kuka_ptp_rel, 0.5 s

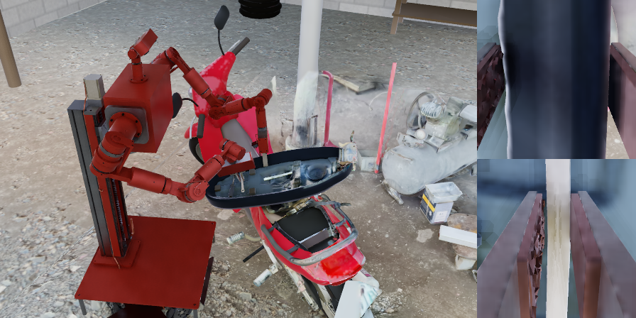R joints 149 -107 -142 -56 45 77 -47, 379 106 689, 17 46 -87, 95 15 27, 10. L joints -129 -92 -74 80 -8 -112 -22, 480 216 715, 11 -1 -99, -8 100 -2, 40. Camera 548 -1556 1937, -9 82 -56, 99 11 0

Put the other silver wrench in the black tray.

R: PTP_REL {A1 1.75, A2 1.07, A3 1.74, A4 -4.53, A5 0.74, A6 4.85, A7 1.87}
R: GRIP(0.0)
L: GRIP(0.0)
